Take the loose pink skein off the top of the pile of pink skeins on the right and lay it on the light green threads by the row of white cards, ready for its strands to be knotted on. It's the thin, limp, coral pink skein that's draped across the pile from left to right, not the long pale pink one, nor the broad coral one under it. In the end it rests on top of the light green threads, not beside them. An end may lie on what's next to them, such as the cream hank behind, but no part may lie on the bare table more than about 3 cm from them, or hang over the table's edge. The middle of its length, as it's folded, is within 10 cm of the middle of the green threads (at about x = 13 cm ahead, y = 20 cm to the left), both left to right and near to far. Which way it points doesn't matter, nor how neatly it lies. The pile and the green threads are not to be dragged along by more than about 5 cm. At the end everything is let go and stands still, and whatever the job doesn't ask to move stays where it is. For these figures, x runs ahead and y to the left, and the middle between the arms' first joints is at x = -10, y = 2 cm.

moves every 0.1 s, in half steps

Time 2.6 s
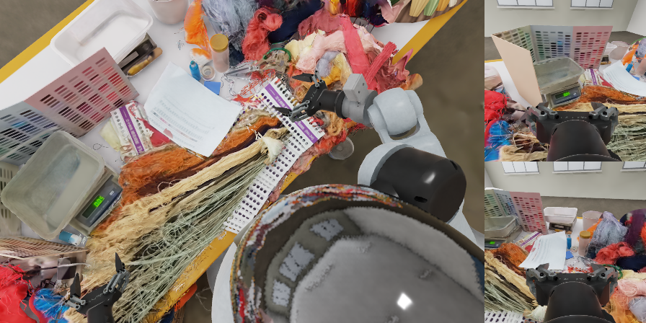C577 R526699343429557542551501586102e616669231 L412702235463557573588498547101e493630113

R517502501502492494460
R531506503505482488460
R562514508507470480463e589434565
R579518509508462472482e600416580
R599524513509456465493
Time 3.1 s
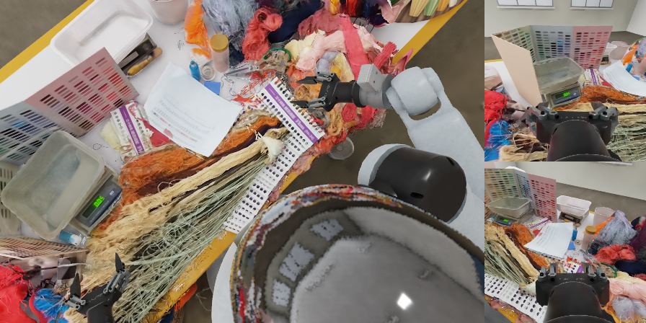C577 R535700343429564529531491595058e629659241 L412702235463557573588498547101e493630113

R602522513510454467500
R606522517511454465500
R605522516510452464500
R602522516511452465500
R599524516510452467500
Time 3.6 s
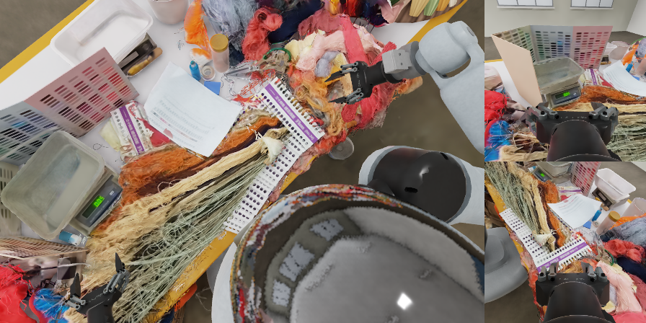C577 R562706346445583506477479595057e642640261 L412702235463557573588498547101e493630113

R595532512510454467500e528412563
R592536515511454465500e524406562
R590548505509454465500
R581550506509454468500
R567548504506460471500e504450545
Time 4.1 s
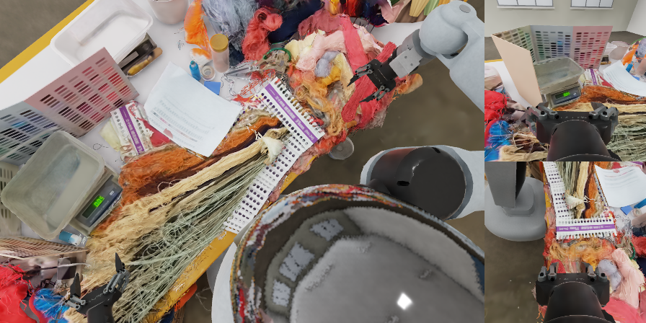C577 R583716349471596497435483574057e646625274 L412702235463557573588498547101e493630113

R554542504505466475500e502450541
R544532501504474483500
R534526500503482487500
R518514500501490493500
R504504498e501488508
